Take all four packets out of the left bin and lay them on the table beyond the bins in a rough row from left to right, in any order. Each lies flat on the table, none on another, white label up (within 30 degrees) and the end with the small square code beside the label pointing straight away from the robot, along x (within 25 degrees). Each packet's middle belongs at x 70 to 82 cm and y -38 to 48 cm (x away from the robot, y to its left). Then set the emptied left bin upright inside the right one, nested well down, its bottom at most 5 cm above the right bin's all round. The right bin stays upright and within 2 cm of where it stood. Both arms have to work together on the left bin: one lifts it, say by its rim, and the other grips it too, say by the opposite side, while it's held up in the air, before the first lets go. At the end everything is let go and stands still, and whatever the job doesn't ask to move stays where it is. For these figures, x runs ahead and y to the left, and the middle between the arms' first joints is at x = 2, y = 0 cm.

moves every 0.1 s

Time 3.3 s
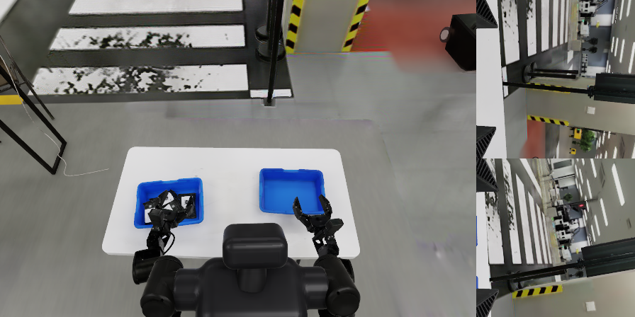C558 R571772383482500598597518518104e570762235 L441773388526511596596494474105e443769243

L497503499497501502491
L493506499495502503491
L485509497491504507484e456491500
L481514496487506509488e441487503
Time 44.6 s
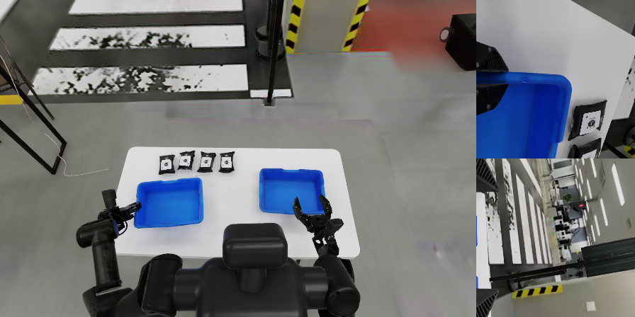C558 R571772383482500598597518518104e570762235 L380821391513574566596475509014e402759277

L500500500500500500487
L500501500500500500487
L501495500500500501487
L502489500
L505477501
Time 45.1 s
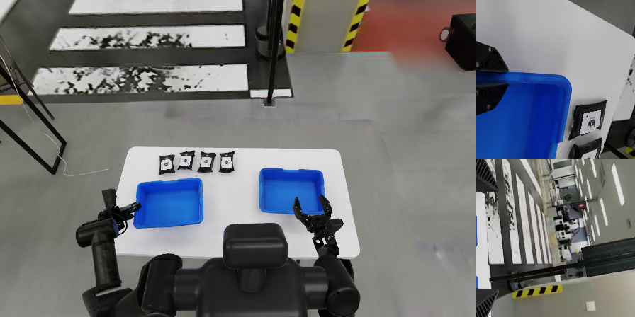C558 R571772383482500598597518518104e570762235 L380819390512575566597476510014e402759277

L507468502
L505470504
L503477505
L502487503
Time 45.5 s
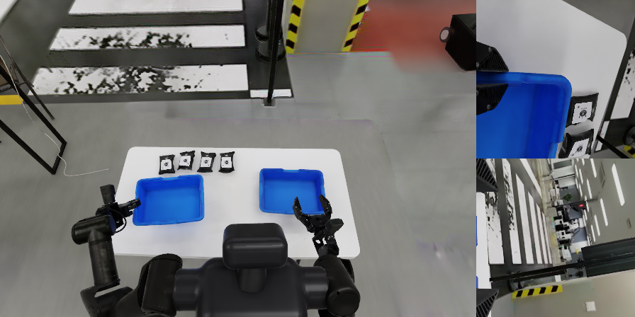C558 R571772383482500598597518518104e570762235 L382810390512575565596476510014e401759277

L501493503
L500496502
L501497502e496497500
L501497502
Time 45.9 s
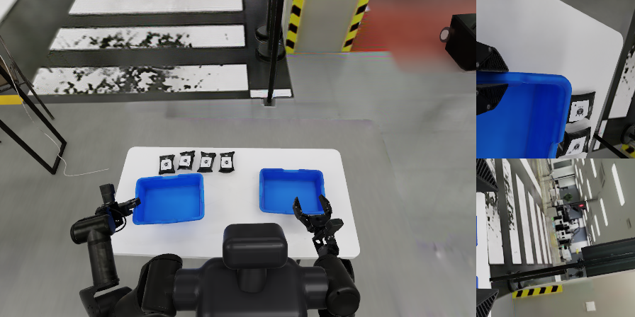C558 R571772383482500598597518518104e570762235 L382808391512574566596475510014e401758277

hold
hold
hold
hold
R499499500499500502493 L506498502
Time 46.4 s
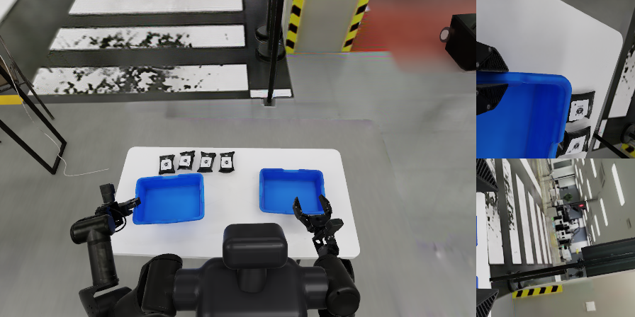C558 R571772383482500598597518518104e571762235 L383808391512574566596476509014e401758277

R498499501497500504493 L511496503
R496496501494500508487e521494498 L523492506
R494495501492500511489e528493498 L531488508
R488494501489500513484 L543483511
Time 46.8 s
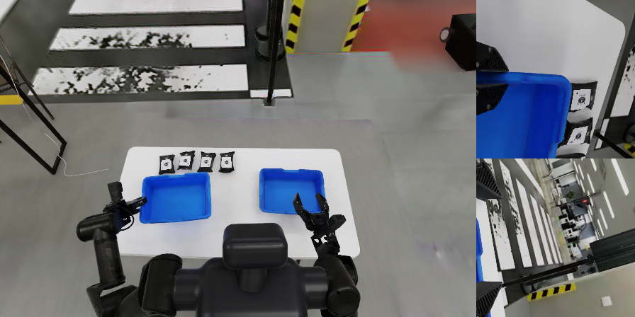C558 R569772383483508598593533514091e577761235 L392806391512575565597476510014e406762279

R486493502487501516488 L550480514e520514517
R486489504485502516479e518503512 L561478517502502499490e527516524
R486490505484502515484e524506519 L566480516
R481492505483501510476 L572481518501503499490
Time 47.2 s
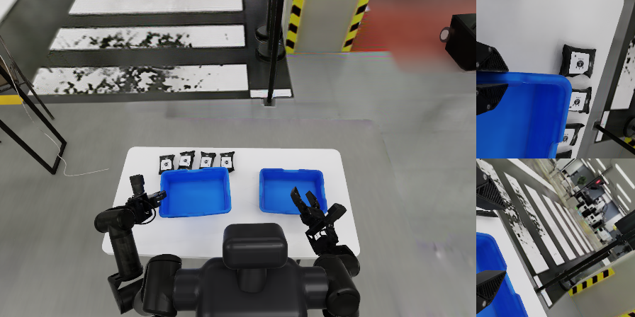C558 R564771384482528594583556499069e583762241 L416800396512575565597476509014e417769287

R480495506482502508483 L571483518501504499490e519506521
R479496508483500502489e522515548 L571490516501506499490
R479501508483499497500e529511556 L572494515500506499490
R477507507484495491500 L568495514500506499490
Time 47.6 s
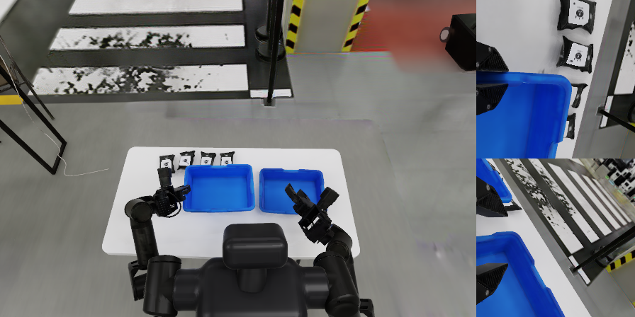C558 R556772386483552584582554482056e590768259 L444796401516575564597476503014e427771295

R476509507485491488500 L564494515501506498490e513501514
R481510507489489486500 L550496511501505499490e500498508
R483512507491487485500 L540500507500505500490
R486512504493488487500 L527500505
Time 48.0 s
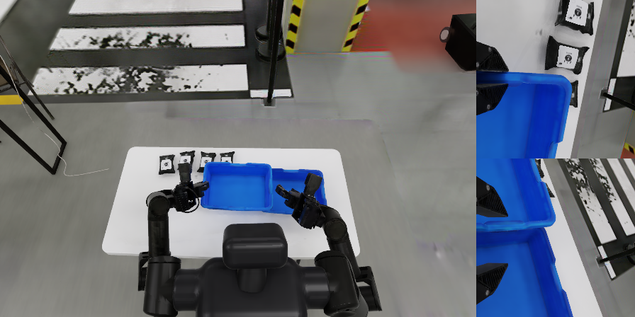C558 R549778388484569571593535488056e598767281 L463795405521574563597475497014e430771300

R489509505495490490500 L519498505
R492507502496492493500e515488523 L508498503e483494501
R495505501497494495500e516488517 L504499502e474492498
R498503500499497497500 L498502499
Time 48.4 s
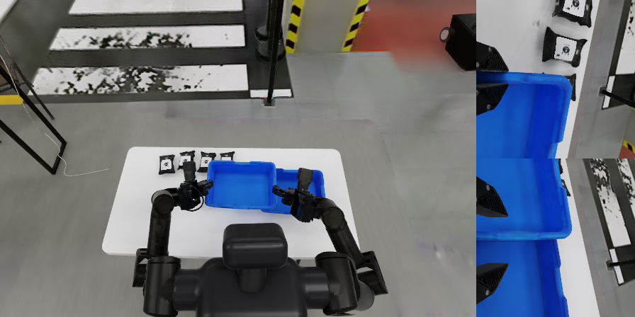C558 R547780389484574565597525495056e603764290 L466795406522574564597475496014e427770300

R498501500 L501502498
hold
hold
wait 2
R498504504500500500494
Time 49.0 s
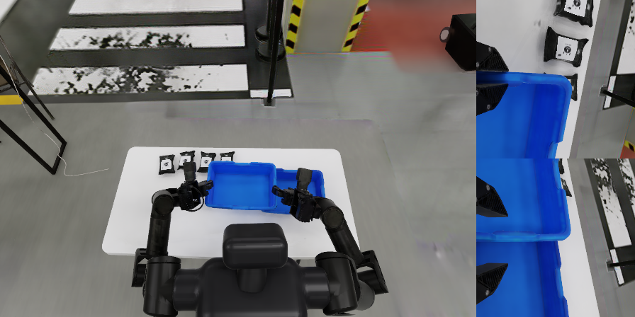C558 R546780390484574565597525495055e603763290 L466795406522574563597475496014e426770300

R497509508500500500494
R495518514499500500495
R494524520
R494525520e495501509
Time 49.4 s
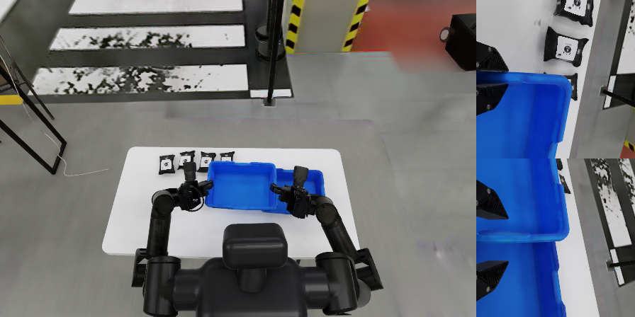C558 R545787396484574565597525495050e600765293 L467795406522574563597475496014e426770300

R495523517e496500508
R497518513
R496514510
R497509507500500501460
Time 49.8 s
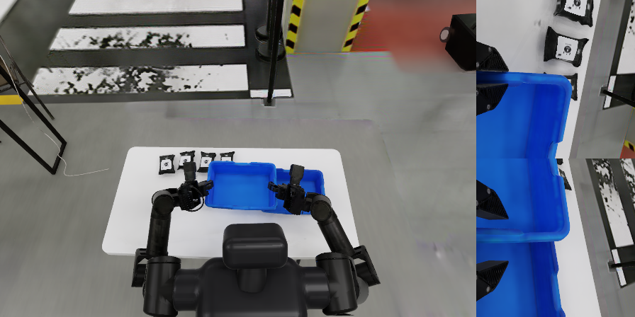C558 R543794402484574565597525495046e599765296 L466795406522574563597475496014e426770300

R498506504500500501460
R500503502500500500460
R500502500500500500476
R502501501500500499486
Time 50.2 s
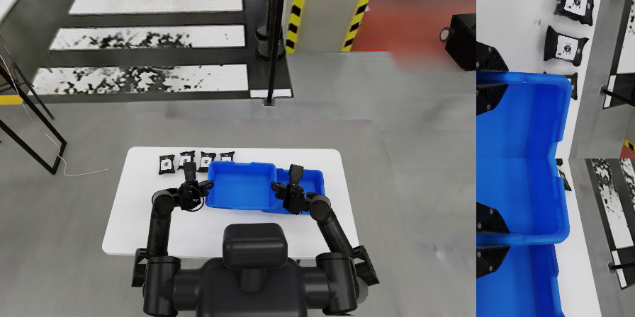C558 R543795402483574565597526496014e599765296 L467795406522574563597475496014e426770300

R501501500500500499486
R501501500500500500486
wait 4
R501499500 L499500500500501500540
L499500501500501500540
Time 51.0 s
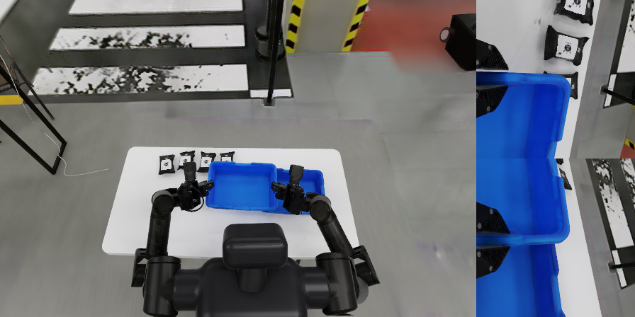C558 R543795402484574565597525496014e599765296 L467795406522574563597475496027e425770300

L498497498500500501537e484494499
R498499500 L500494495500500500520e482493497
L498489488500501501507
L497486484
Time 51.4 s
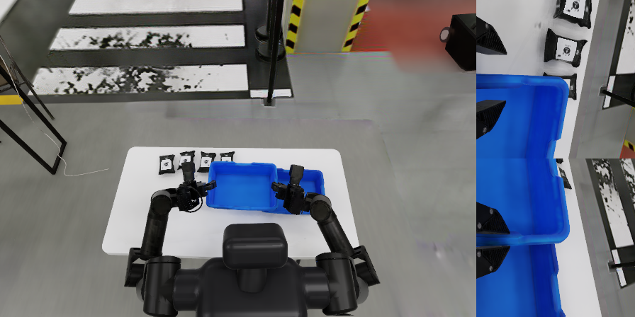C558 R543795402484574565597525495014e599765295 L465791403522574564597475496055e420768299

R505500501 L493480480
R511500501 L489476476e475490487
R526501503 L485475474e467486483
R534501504 L482477472
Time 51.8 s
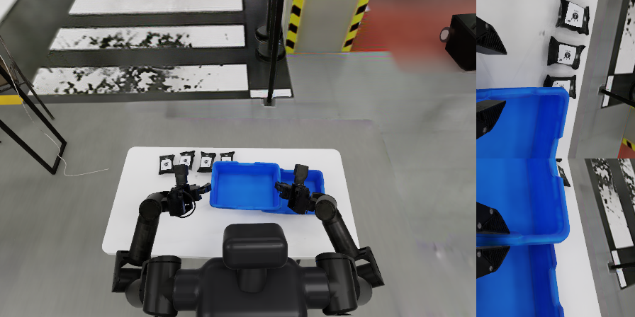C558 R549795403483574565596526496014e603763294 L460781394522574564597475496055e411764294

R550501506 L482480474
R558501506 L483482477
R566502507 L487487483e474481484
R566502506 L492492488e476481487
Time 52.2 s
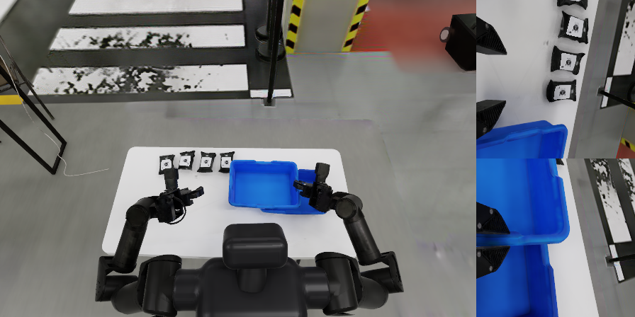C558 R568795405482574565596527497014e613756290 L455774386522574564597475496055e403759289

R568502507 L496498493
R568503507 L500500497
R560506506
R552510504 Le492492497
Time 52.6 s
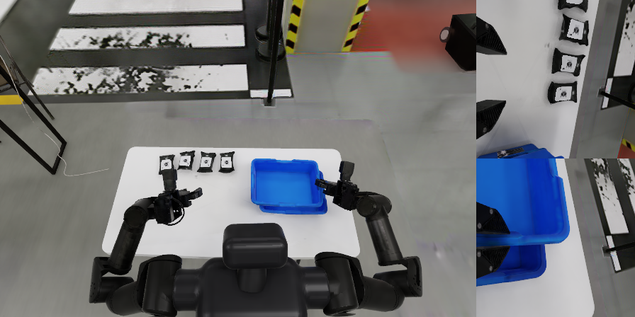C558 R595797407482574565596526497014e622746287 L453773385522574564597475496055e400756287

R537515503 Le490491497
R529518502 L501502498
R515521500 L502502499
R508524499
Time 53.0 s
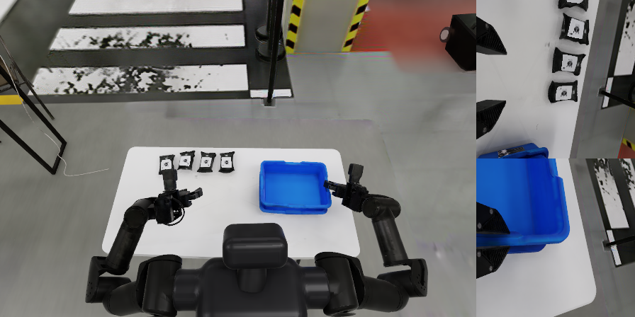C558 R605804408483574566597526496014e624744287 L454774385522574564597476495055e398755287

R502522499
R500520499 Le492492498
R500514499 Le492492498
R500511499
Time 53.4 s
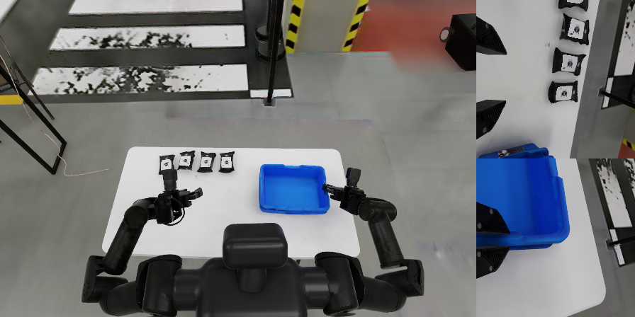C558 R605810407483574565597526496014e622746287 L454774385522574564597476495055e396753286

R501507500
R501507500
R501503500
R502502500
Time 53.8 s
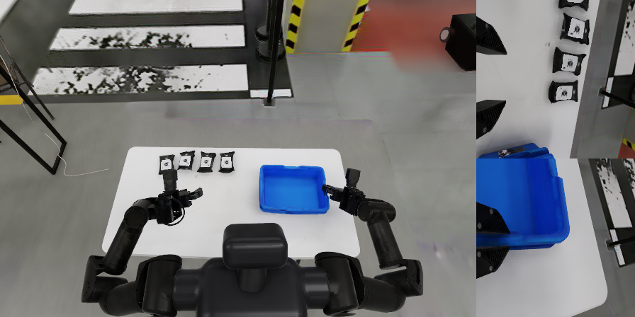C558 R605812408483574565596526496014e622747287 L454774385522574564597475495055e396753286

R502502500
R502502500
R502502499
R501502499
R501501499
R501501499
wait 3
R501501500499500499532
R501501500500500499532
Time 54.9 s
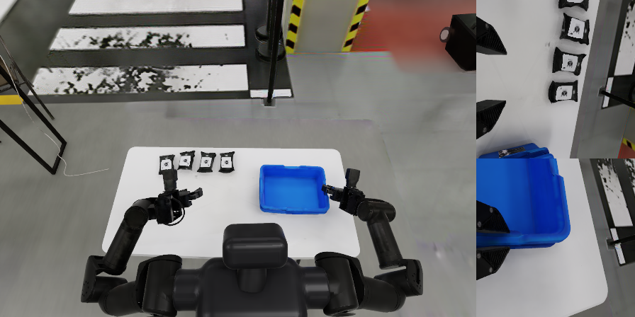C558 R605812408484574565597525495025e622747287 L454774385522574564597475495055e396753286

R500500500500500500528
R498499500500500501513
R499495498
R501492496
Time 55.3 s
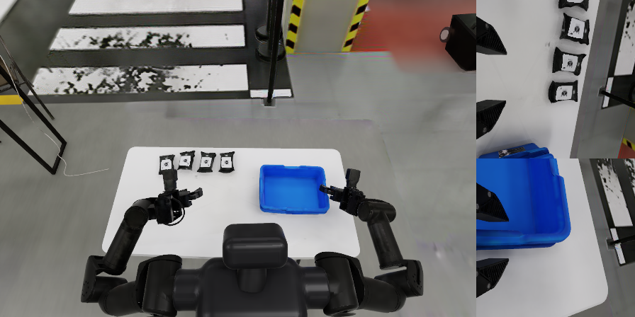C558 R605811407484574565597525495045e623746286 L454774385522574564597475495055e396753286

R504486488
R504481483
R506475479
R507473476
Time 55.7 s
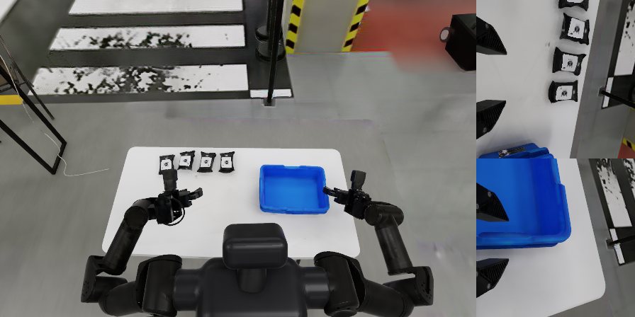C558 R607805401483574565597526495045e625743280 L454774385522574564597475495055e396753286

R507474478
R506477480
R504484486
R504489491
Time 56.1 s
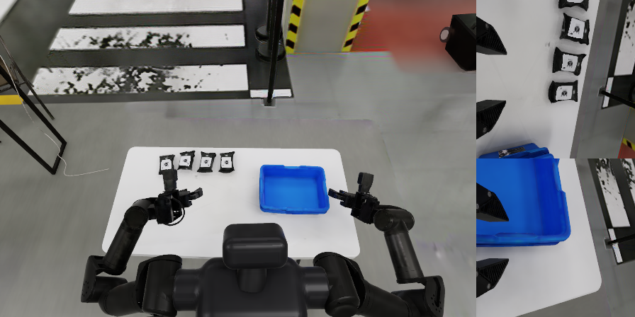C558 R609795393484574565597525495045e627739272 L454774385522574564597475495055e396753286

R501495495
R500498499
hold
hold
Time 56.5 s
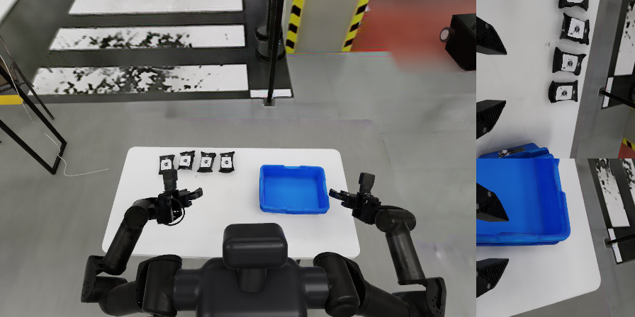C558 R609794392484574565597525495045e627739272 L454774385522574564597475495055e396753286

hold
hold
hold
hold
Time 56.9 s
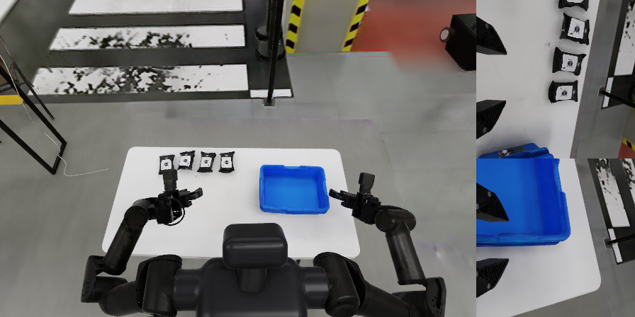C558 R609794392484574565597525495045e627739272 L454774385522574564597475495055e396753286

hold
hold
hold
hold
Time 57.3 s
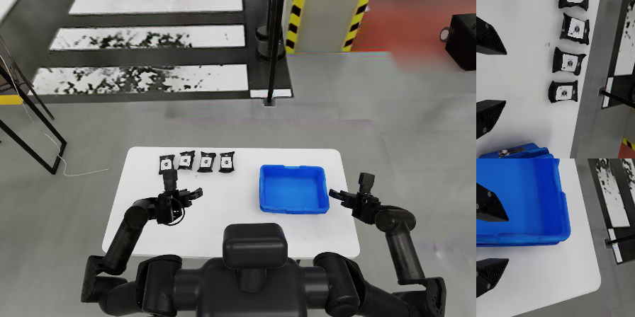C558 R609794392484574565597525495045e627739272 L454774385522574564597475495055e396753286

hold
hold
hold
hold
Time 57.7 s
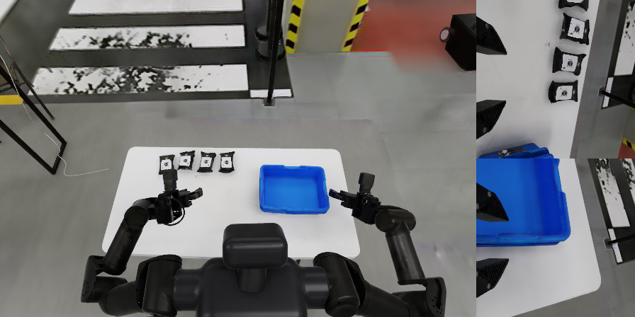C558 R609794392484574565597525495045e627739272 L454774385522574564597475495055e396753286

done
